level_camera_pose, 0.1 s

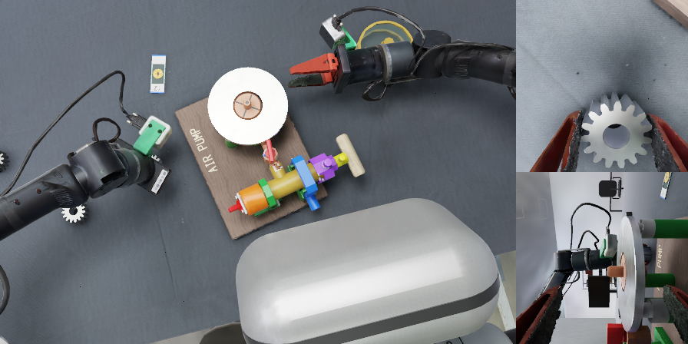R 68 914 321, -98 0 -18, 0 100 0, 67. L -197 1020 190, 13 97 21, 86 0 -52, 42. Camera 1037, 0 98 17, 100 0 0
R517729330402500482500600500067 L451755298513597521586500448042

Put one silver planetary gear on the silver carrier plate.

R517729330402500482500600500068 L451746297512597520586500449000
